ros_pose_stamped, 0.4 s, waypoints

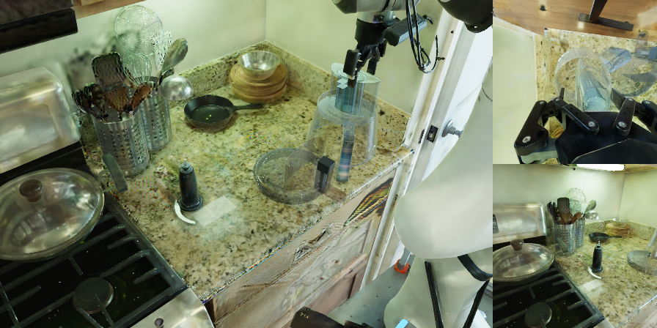R 461 -290 227, 0 0 -100, -14 99 0, 85. Camera -137 531 797, 60 -45 -66, -60 -80 0
pose: {position: {x: 0.4612, y: -0.2902, z: 0.2274}, orientation: {x: 0.070, y: -0.998, z: 0.000, w: 0.002}}
gripper: {position: 0.0853}

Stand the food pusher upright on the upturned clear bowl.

pose: {position: {x: 0.4625, y: -0.2910, z: 0.2291}, orientation: {x: 0.069, y: -0.998, z: 0.001, w: 0.001}}
gripper: {position: 0.0858}
